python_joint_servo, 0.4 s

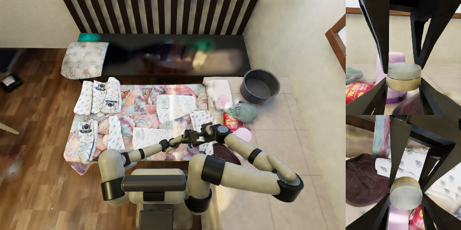R joints -51 102 -67 -147 -11 21 -61, 270 -258 180, -1 1 -100, 97 25 0, 38. L joints -11 11 -67 -78 24 -37 -37, 269 -251 149, -10 -95 31, -99 11 1, 38. Camera -33 -41 1143, 42 -2 -91, -2 -100 2
right.servo_j([-0.887, 1.787, -1.173, -2.571, -0.199, 0.370, -1.073])
right.gripper.move(0.038)
left.servo_j([-0.185, 0.190, -1.172, -1.355, 0.425, -0.637, -0.653])
left.gripper.move(0.038)

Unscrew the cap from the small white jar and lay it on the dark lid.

right.servo_j([-0.841, 1.764, -1.048, -2.420, -0.490, -0.435, -1.070])
right.gripper.move(0.032)
left.servo_j([-0.186, 0.188, -1.174, -1.354, 0.424, -0.636, -0.656])
left.gripper.move(0.029)
